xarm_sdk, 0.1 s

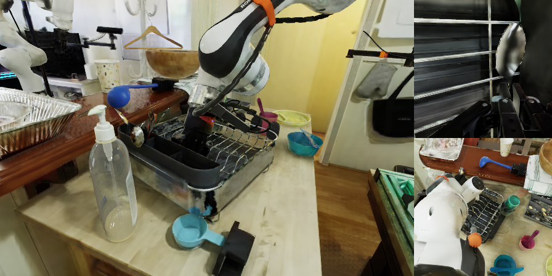R 617 240 65, 4 55 -83, 25 80 54, 7. Camera 391 614 380, 36 -82 -44, -91 -42 4
arm.set_servo_cartesian([616.6, 240.5, 64.6, 146.9, -6.1, 166.3])
arm.set_gripper_position(75)

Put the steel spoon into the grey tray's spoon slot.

arm.set_servo_cartesian([614.5, 228.3, 82.8, 147.0, -6.1, 166.2])
arm.set_gripper_position(0)
